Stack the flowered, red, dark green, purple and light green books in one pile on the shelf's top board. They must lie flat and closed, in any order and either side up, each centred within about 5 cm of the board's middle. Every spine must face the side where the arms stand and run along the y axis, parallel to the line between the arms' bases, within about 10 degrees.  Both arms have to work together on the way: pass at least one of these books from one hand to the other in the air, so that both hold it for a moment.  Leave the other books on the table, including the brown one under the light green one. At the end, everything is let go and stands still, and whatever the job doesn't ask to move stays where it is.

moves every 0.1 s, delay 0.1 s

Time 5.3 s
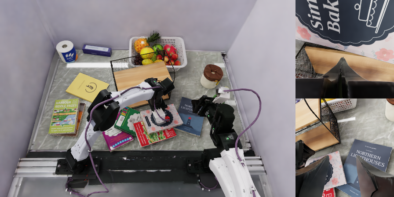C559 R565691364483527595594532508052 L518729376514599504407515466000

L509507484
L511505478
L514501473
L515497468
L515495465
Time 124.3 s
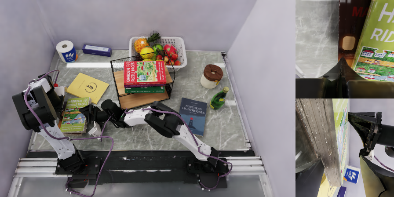C559 R421726361405530495470405500065 L389736362502600497600498506000

R494499502498504494500 L513500502
R492500501498504494500 L512501502
R489502499498503494500 L510502501
R487505496498502494500 L510502500501500499500
R485506493498501494500 L510502500
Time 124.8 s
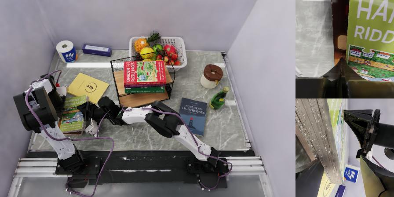C559 R418724364405532497468405501065 L390736362500600498600500506000

R485507491499501494500 L510502499
R487505491499501495500 L511502499
R490504491499501497500 L511501498
R494503491 L507497495499501497500
R496503491 L502493494498501497500
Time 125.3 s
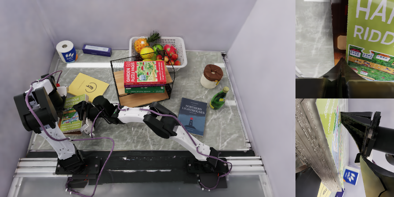C559 R414723364406534497465406502065 L391736362499600498600501505000

R496502491 L498486494497500496500
R496502491 L496480494497500496500
R497502491 L495477495498500497500
R497503492 L493479495
R498503493 L494484494
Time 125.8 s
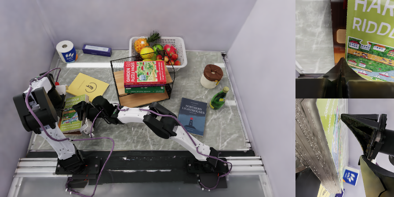C559 R413723364406535497465406502065 L391732362501600497600499505000

R498503493 L494485497
R499503495 L494487500501500500500
R500502498 L493486503
L492486504503500500500
R501501502 L492486504503499501500
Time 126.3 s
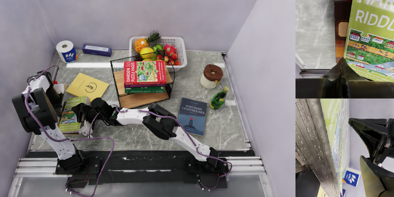C559 R412724362407536497464407502065 L390728361501600496600499505000

L493489502
L494491500
L494493500
L494494500
L494494500
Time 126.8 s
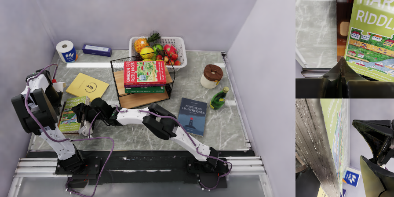C559 R412724362407536497464407503065 L390726362501600497600499506000

L494494500
L495495500
L497496500
L499498500
hold
hold
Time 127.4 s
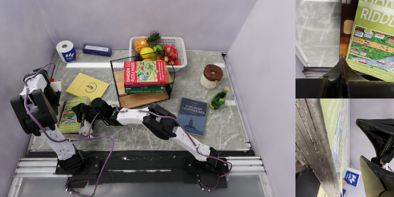C559 R412724362407536497464407503065 L388725362500600498600500506000

hold
R501499501501500500460 L502484496502501498540
R502499501501500500460 L503468492504502497540
R502496501501499502460 L501453491507501497540
R501493501501499503473 L499446492510501498540
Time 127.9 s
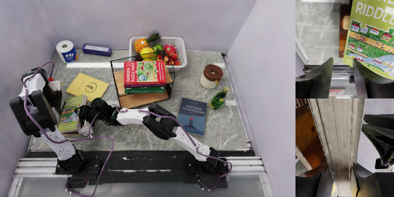C559 R413725361407537497463407503025 L388720362502600501600498505040

R503484500501499507477 L498451494510501499540
R505476498502498510478 L499458496509501498534
R516466493500498510478 L501470503510504499511
R526454488498497509478 L501478510513506499506
R542440478495496505490 L509480516523514501500
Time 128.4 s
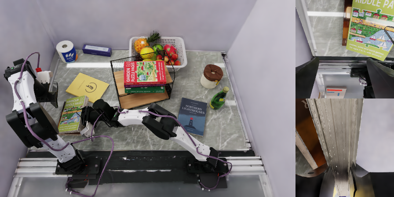C559 R415727361407536497464407504022 L386701361501599517600499504088

R552429471494495502490 L515478522532520503500
R558418465495495503490 L524472524540527507500
R559410462497494505490 L529468526545531509500
R560408462499494509490 L533465529546534512500
R561413462500494510490 L537464530546536514500
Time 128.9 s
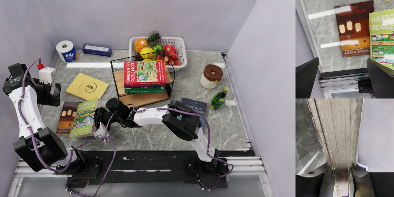C559 R437712350409542491458410513022 L394690362504585552598507481089

R564424463500494510490 L541463530545537516500
R567434464500495510490 L546462529544538518500
R571442467501496510490 L553462525543540519500
R573447468501497511490 L557462522543540519500
R574451472502498512490 L562465516542541519500
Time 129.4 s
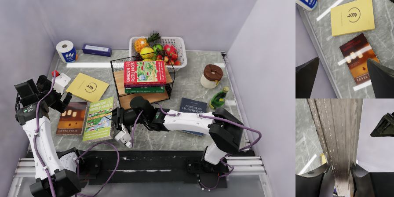C559 R462689337407535488464408513022 L411677365520552583580541456089

R574455474503499513490 L566468511542541519500
R571462479503500513490 L570471504541542518500
R568469482503502512490 L572474497541542516500
R559476487503503510490 L574477488541542514500
R553482491504504509490 L575482481540542512500
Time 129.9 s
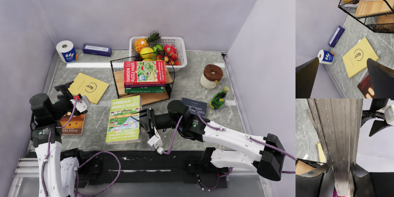C559 R491673330403522493478403512022 L436669362555519581543577453089

R538487494504503507490 L574486471539541509500
R527493496504502506490 L572488463539541507500
R513498497503500504490 L564492458536538504500
R505500497502499503490 L557495455534536502500
R501501497502498502490 L546500456528531500500
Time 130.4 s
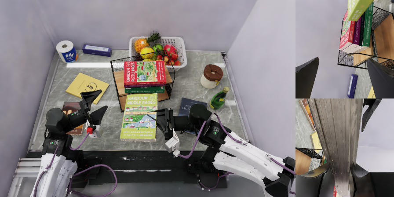C559 R504667330401514500486401510022 L461668349587500549516594471089

R500499497503498502490 L539503458524527498500
R500498498503499503490 L528506468516520498500
R500497498503499503490 L520508478509514498500
R500497498503499503490 L511505491505507499500
R500494499504499503490 L506504497503503499500
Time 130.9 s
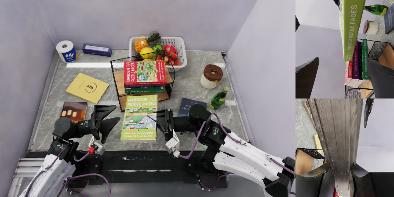C559 R504670329401516499484402511022 L476670333599492514510599491089

R500491499504499504490 L504504500
R500491500503499503490 L503505501
R500494500502500502490 L503505502
L503506503
L503505503
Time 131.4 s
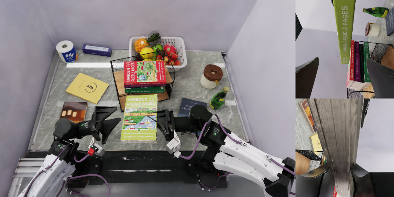C559 R504668328401512498487401509022 L476670332599491512510599494089

L502503503
L501501503
L499500502
L499501502
hold
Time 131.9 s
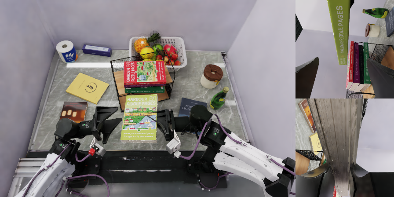C559 R504667328401512498488401508022 L477671332599490511510599494089

hold
hold
hold
L509497506500497499493
L519493513502493499493
L528491512501494499486
